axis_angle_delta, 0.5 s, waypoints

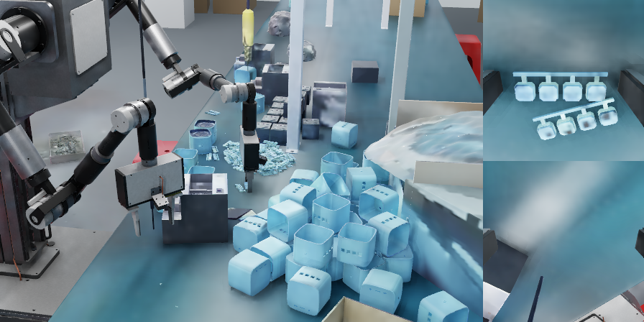R 394 -412 112, 1 3 -100, -69 -72 -3, 82. L 538 50 12, -1 0 -100, 27 -96 0, 65. Camera 850 -1698 881, -17 90 -41, 98 19 0

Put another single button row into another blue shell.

right rotation: -0.24 0.55 0.80 0.1
left position: 0.1 0.1 0.0; gripper: 4.8
